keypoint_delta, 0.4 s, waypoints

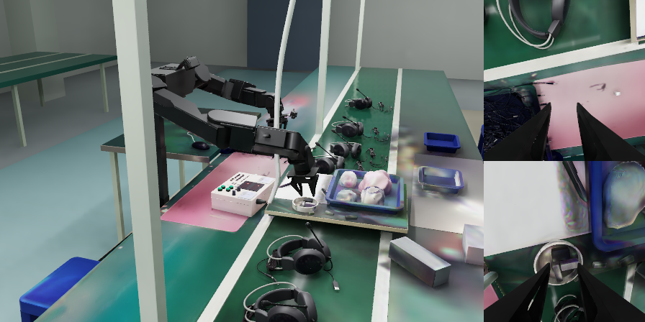R 237 698 1572, 23 97 8, 88 -17 -45, 43. L 182 654 2148, 23 96 -13, -50 0 -87, 40. Camera 812, 0 34 94, 100 0 0

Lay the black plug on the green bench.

R501528507495501501503501497 L500500500502500504498500496
